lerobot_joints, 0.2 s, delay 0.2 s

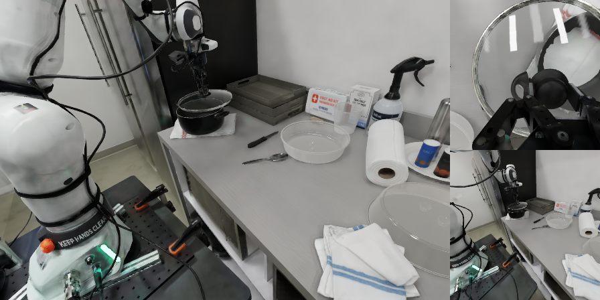R joints 17 30 12 -96 -9 125 52, 602 308 230, 0 0 -100, 32 95 0, 46. Camera 35 -474 540, 53 65 -55, 72 -69 -12
{"j1.pos": 16.6, "j2.pos": 29.8, "j3.pos": 12.3, "j4.pos": -95.8, "j5.pos": -9.1, "j6.pos": 125.0, "j7.pos": 51.5, "grip.pos": 54}

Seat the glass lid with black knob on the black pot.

{"j1.pos": 25.3, "j2.pos": 47.9, "j3.pos": 11.5, "j4.pos": -68.0, "j5.pos": -11.0, "j6.pos": 115.0, "j7.pos": 58.4, "grip.pos": 6}
